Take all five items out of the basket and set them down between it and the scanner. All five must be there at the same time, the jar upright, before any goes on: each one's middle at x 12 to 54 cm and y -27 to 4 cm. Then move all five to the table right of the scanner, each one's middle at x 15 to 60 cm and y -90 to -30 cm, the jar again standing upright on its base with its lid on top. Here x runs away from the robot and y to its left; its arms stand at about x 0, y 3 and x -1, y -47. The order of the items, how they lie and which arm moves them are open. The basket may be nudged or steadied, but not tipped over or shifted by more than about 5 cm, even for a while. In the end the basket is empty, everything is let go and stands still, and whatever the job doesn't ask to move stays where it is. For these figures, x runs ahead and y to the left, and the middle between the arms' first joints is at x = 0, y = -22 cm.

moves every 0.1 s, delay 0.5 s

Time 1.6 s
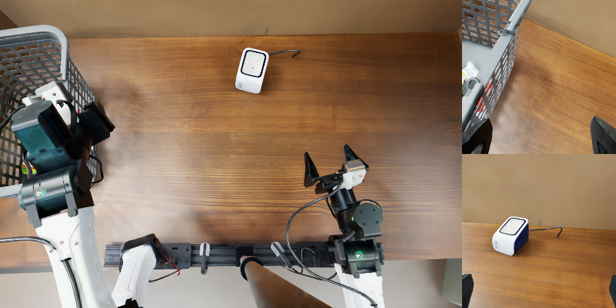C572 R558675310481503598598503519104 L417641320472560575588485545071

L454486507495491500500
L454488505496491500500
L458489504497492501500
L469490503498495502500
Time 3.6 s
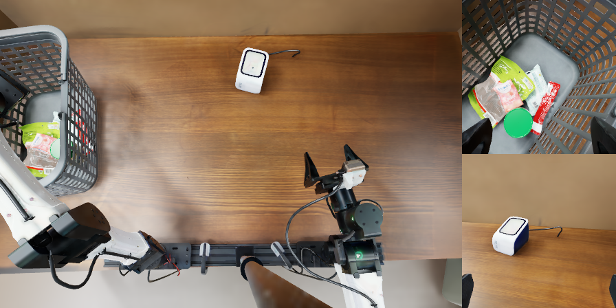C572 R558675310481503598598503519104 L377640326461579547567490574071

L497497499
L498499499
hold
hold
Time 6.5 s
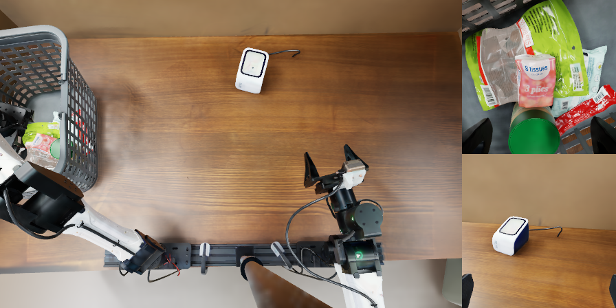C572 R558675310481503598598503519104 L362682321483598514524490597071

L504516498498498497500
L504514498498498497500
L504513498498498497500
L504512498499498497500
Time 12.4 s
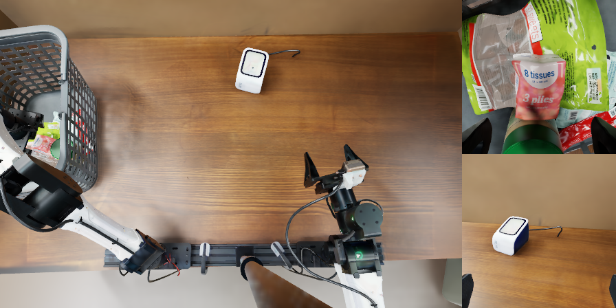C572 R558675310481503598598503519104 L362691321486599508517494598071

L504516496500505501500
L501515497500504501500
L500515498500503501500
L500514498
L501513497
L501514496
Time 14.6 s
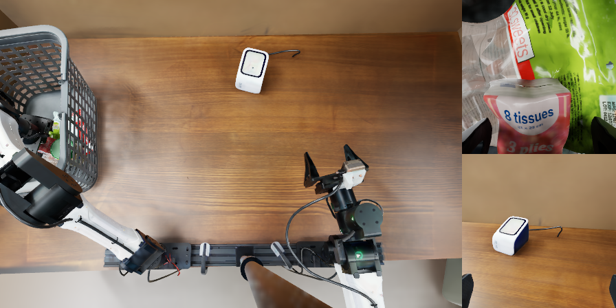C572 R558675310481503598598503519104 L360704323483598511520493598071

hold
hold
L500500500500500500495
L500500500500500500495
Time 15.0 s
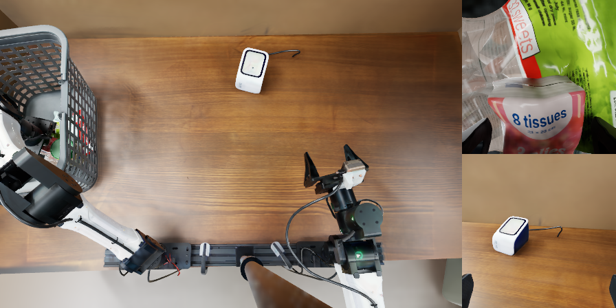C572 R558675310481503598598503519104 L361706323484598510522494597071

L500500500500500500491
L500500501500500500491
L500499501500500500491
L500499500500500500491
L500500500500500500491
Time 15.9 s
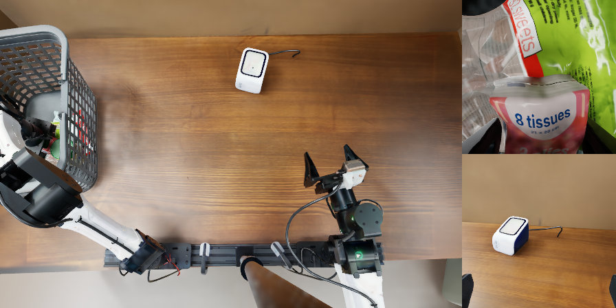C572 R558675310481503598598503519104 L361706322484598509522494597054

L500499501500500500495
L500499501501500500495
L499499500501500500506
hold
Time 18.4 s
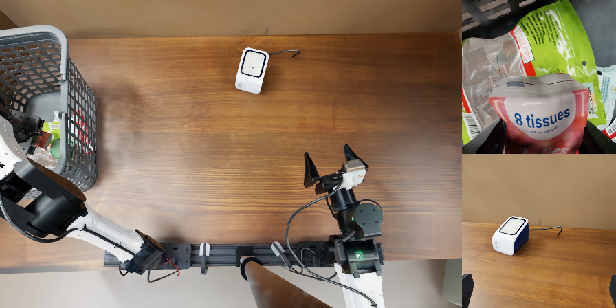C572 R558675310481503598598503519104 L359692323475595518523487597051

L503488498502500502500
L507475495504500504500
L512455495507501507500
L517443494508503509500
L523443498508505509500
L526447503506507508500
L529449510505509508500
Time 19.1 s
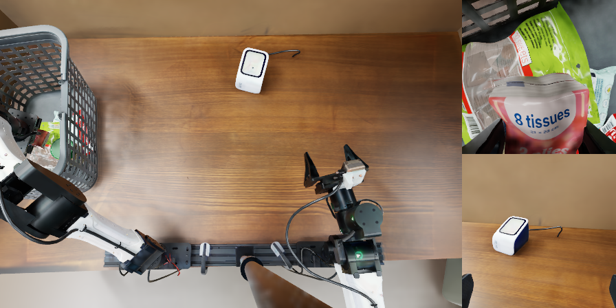C572 R558675310481503598598503519104 L359688323473594520523486596051

L530446516506511509500
L535444519506514509500
L539445519506515509500
L547453523505518507500
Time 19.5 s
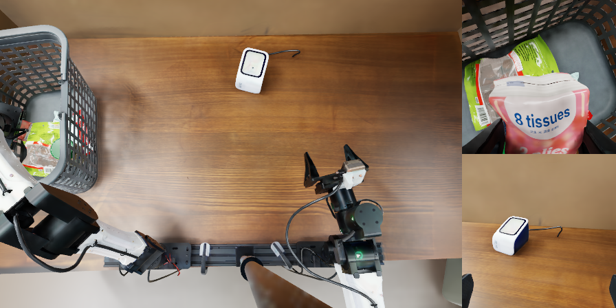C572 R558675310481503598598503519104 L362665321461586532526477594051

L552462526503520506500
L551477526500520503500
L548489525497519502500
L544497523496518501500
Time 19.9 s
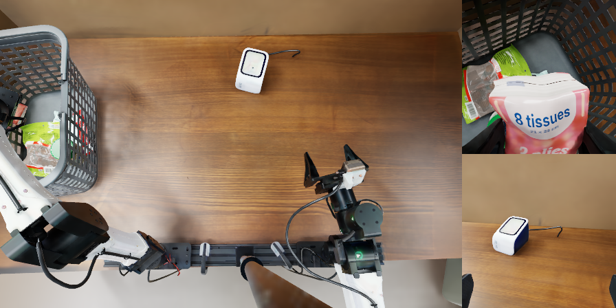C572 R558675310481503598598503519104 L372646327457579544539472588051

L531504519496513500500
L530514519493512498500
L534522521490513497500
L541526526489515497500
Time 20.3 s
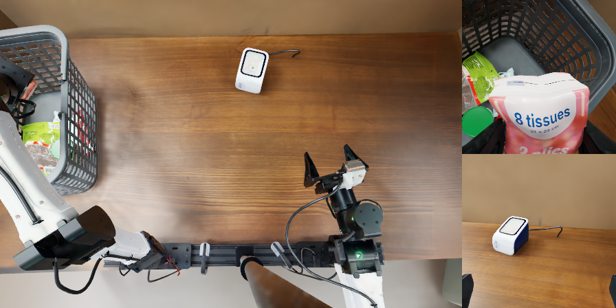C572 R558675310481503598598503519104 L388633334462574556556470578051

L530524522491512498500
L528528520490511497500
L529532520489511497500
L536537523487513497500
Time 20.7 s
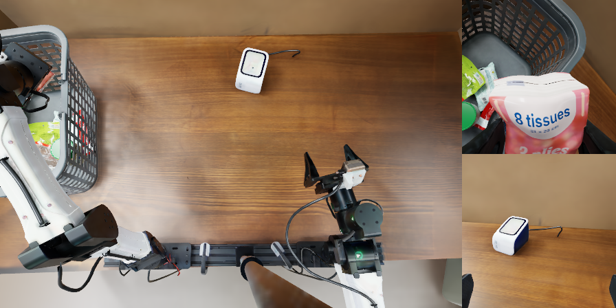C572 R558675310481503598598503519104 L398630338469575559565471571051

L528533519488511498500
L526535518488511498500
L526537519488511498500
L532543521486512498500
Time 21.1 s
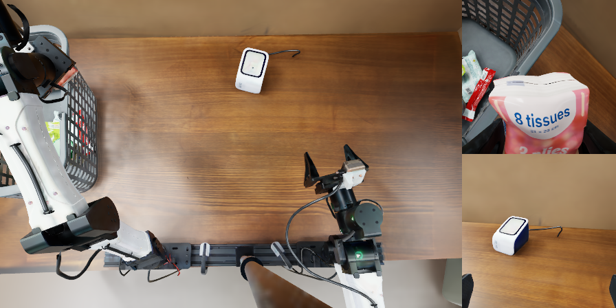C572 R558675310481503598598503519104 L408634343477579557571473565051

L526538517487510498500
L525540516487510499500
L525540516488510499500
L529546517486511499500
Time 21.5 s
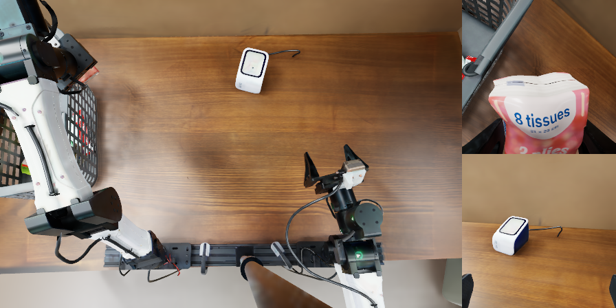C572 R558675310481503598598503519104 L416641348484584552577477560051

L523540513488509500500
L523543512487509500500
L524544511487510500500
L528551513486511500500
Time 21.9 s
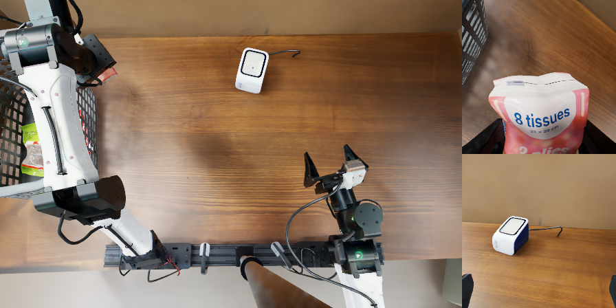C572 R558675310481503598598503519104 L423650353490589545581481556051

L522545510487510500500
L522545508487510500500
L523546507487510500500
L528551508486511500500
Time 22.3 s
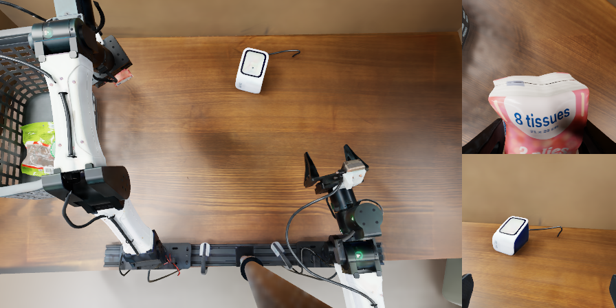C572 R558675310481503598598503519104 L429658357494592538585485551051

L524544505488509500500
L523546503488509501500
L523547502488510501500
L526556502486511501500
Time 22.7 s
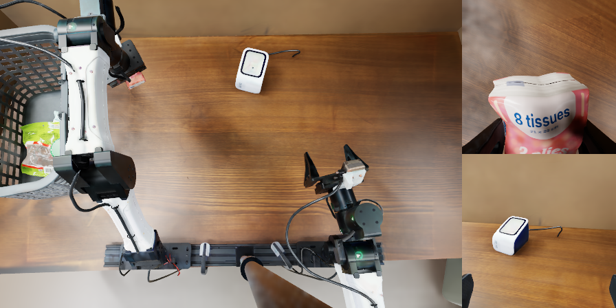C572 R558675310481503598598503519104 L434669360497595530588489546051

L522552501487509501500
L521553499487509501500
L522553498487509501500
L524561496486510501500
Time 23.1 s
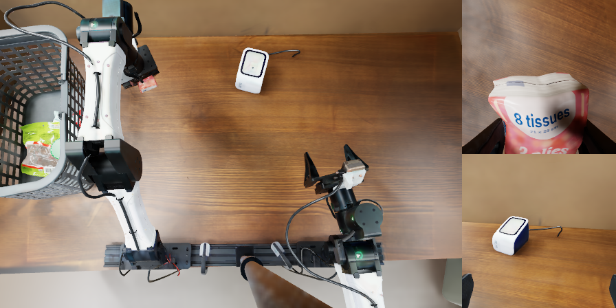C572 R558675310481503598598503519104 L440677362499597523591492541051

L521555495487509501500
L520556491487509501500
L519557490487508501500
L519561488486508501500
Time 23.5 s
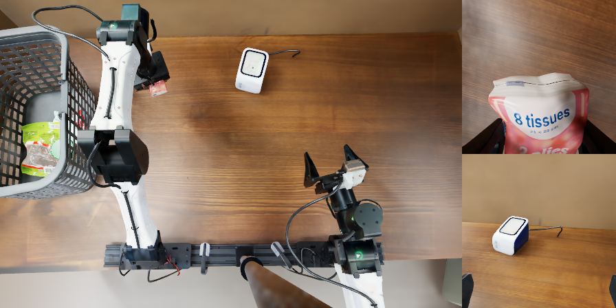C572 R558675310481503598598503519104 L445687364500599516593495535051

L518558487486508501500
L514554486488507501500
L511548487490505501500
L509544486491505501500
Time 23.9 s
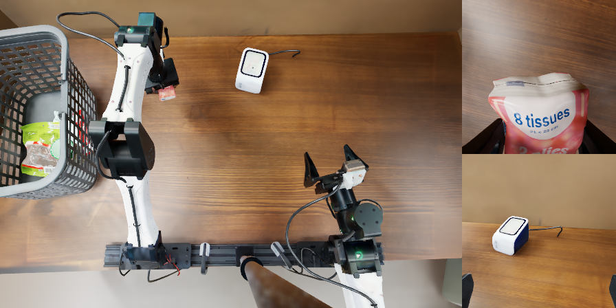C572 R558675310481503598598503519104 L450697365500599511595497530051

L509542485491504501500
L509540485490504501500
L509538485490504501500
L508537486491504501500
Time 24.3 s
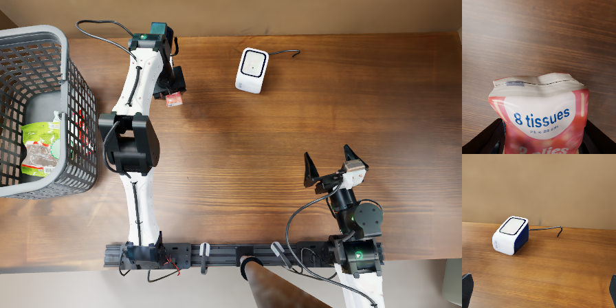C572 R558675310481503598598503519104 L452707365500600506596498527051

L508537486491504501500
L508537484491504501500
L508536484491504501500
L508533484491504501500
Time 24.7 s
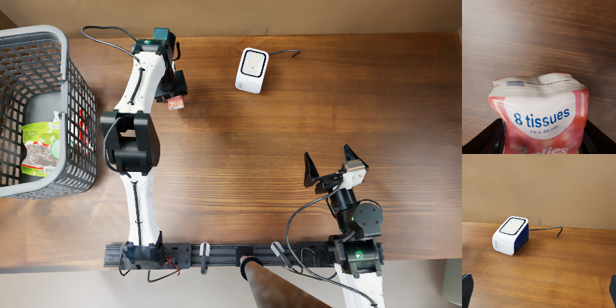C572 R558675310481503598598503519104 L453712364500600505597499526051

L508530485491504501500
L508529485491504501500
L508529485491504501500
L508528485492504501500
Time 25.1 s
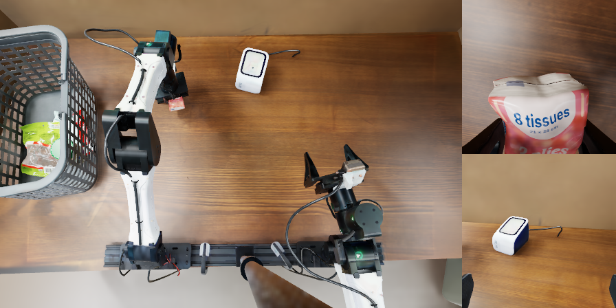C572 R558675310481503598598503519104 L453714365500600505597499526051

L508527486492504501500
L506523487493504501500
L503515492495502501500
L500505496
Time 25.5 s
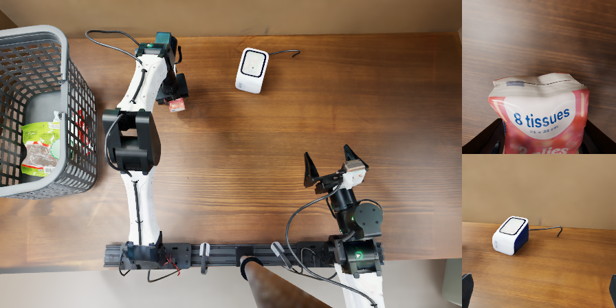C572 R558675310481503598598503519104 L453715364500600504597499526051

hold
hold
hold
hold
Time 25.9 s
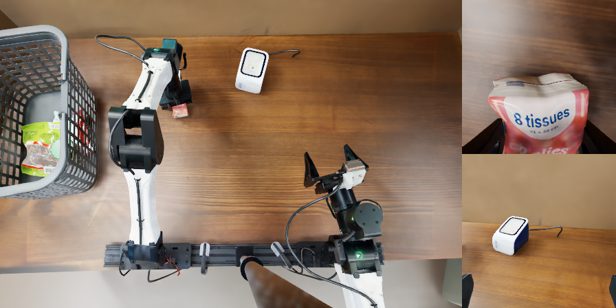C572 R558675310481503598598503519104 L455722361499600498597501522051

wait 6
L500499501501500500522
L500499501501500500522
L500499500500500500511
hold
hold
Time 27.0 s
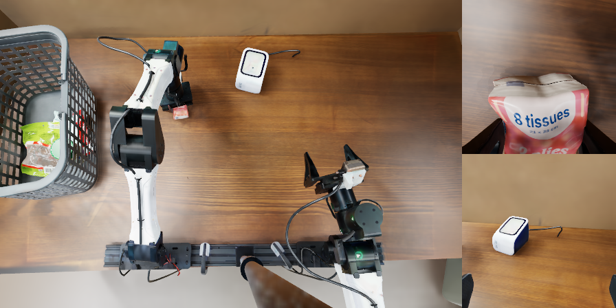C572 R558675310481503598598503519104 L455722361499600497597501522051

hold
L500487501503500500500
L500475502505500499500
L496454501509499499500
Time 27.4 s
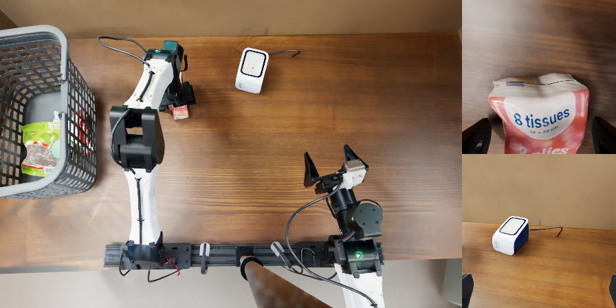C572 R558675310481503598598503519104 L455722361499600497597501522072

L493434502513498499500
L487419502516497499518
L482417499516496499518
L474422494515494499509
L467428491513492499500
L463430489513491499500
L464429489514492499500
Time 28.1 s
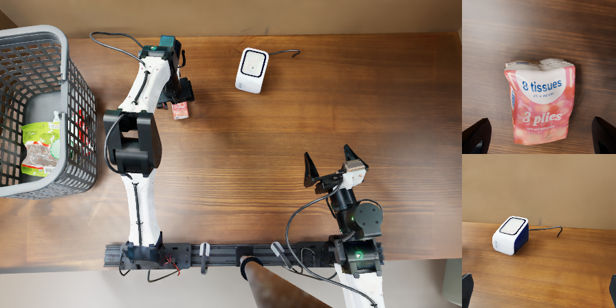C572 R558675310481503598598503519104 L455708361500600507597498522081

L463425490517492500500
L462422490519492501500
L459422487520491501500
L458424485519491502500
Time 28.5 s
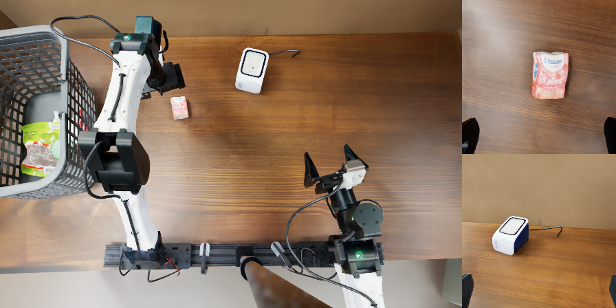C572 R558675310481503598598503519104 L447686358500598519596495529090

L455430481517490502500
L453434479517489502500
L455446478514489502500
L460456479512490502500
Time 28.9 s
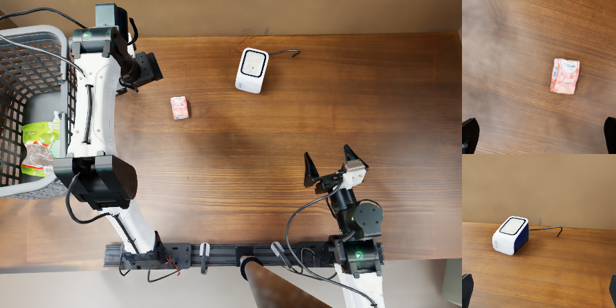C572 R558675310481503598598503519104 L435666354497594533593491537090

L464463480510491502500
L474472485507494502500
L472477484506493502500
L467480482505492501500
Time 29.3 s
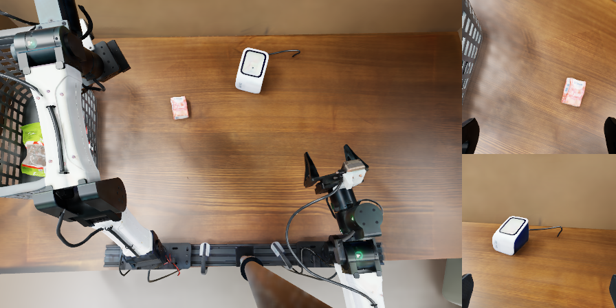C572 R558675310481503598598503519104 L420648348489589545587487547090

L460481478505489501500
L469481482505492502500
L471489483503492501500
L469493482502492500500
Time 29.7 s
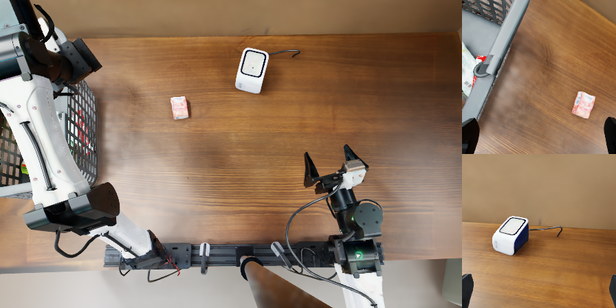C572 R558675310481503598598503519104 L410642343484587548583485554090

L461496478501490500500
L470496483500492500500
L472502485499493499500
L470510486498492498500
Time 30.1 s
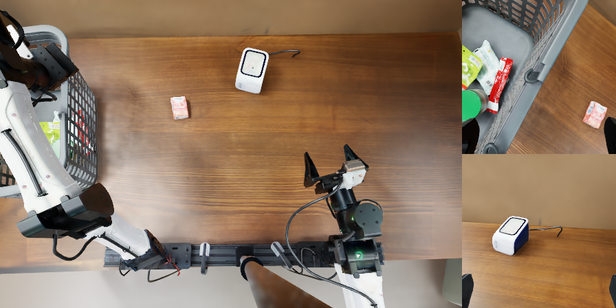C572 R558675310481503598598503519104 L399641338479586546576485563090

L463518482496490497500
L471517486496492497500
L475525486493494495500
L476531484491494493500
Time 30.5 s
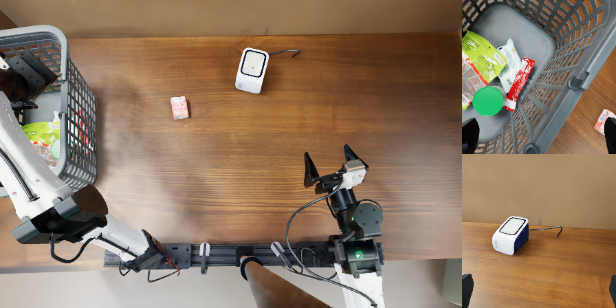C572 R558675310481503598598503519104 L389641331475587543569485570090

L473538480490493492500
L479530485492494494500
L488534488491497493500
L493539489489499492500
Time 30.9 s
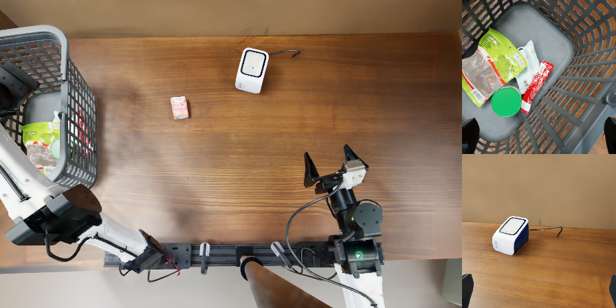C572 R558675310481503598598503519104 L380644326473589537562486577090

L494547487486499490500
L494537490489499492500
L498537492489500493500
L502539492489501493500
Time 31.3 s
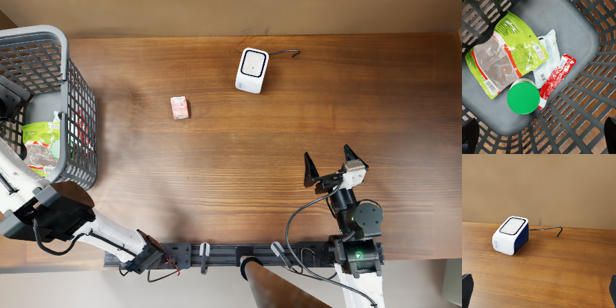C572 R558675310481503598598503519104 L374654322478593528556489582090

L504543492487502493500
L502538495489502494500
L499533496491501496500
L498527498494501497500
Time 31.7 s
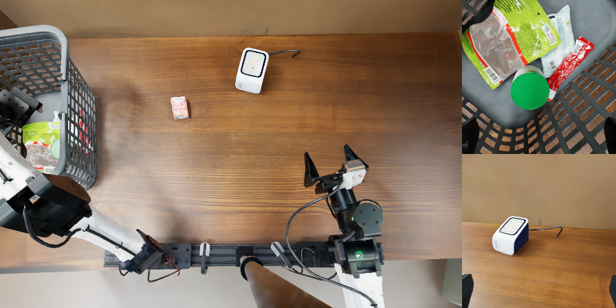C572 R558675310481503598598503519104 L375665320487598517555492583090

L497525498494501497500
L498524499495501497500
L498522499495501498500
L498519499496501498500
